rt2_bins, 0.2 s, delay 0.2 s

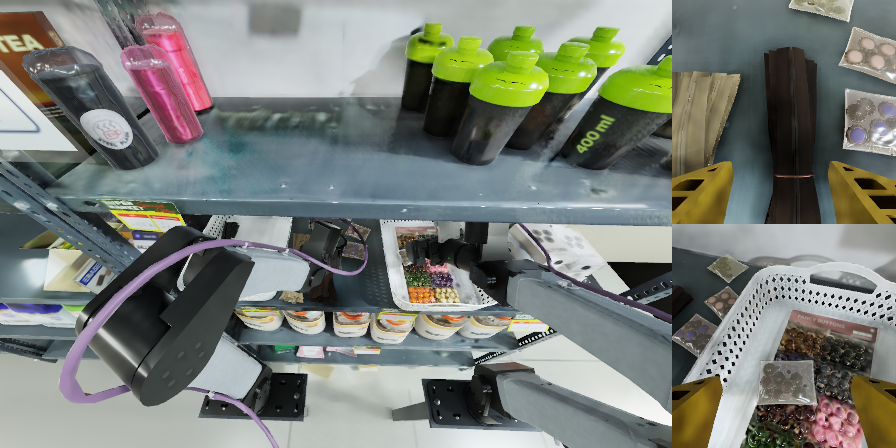R 329 -165 120, 75 28 -60, 33 -94 -2, 85. L 335 111 41, 69 -2 -72, -3 -100 0, 60. Camera -40 55 603, 66 3 -75, 3 -100 -1

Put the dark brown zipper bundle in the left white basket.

0 128 128 128 128 128 128 23 128 128 128 128 128 129 90
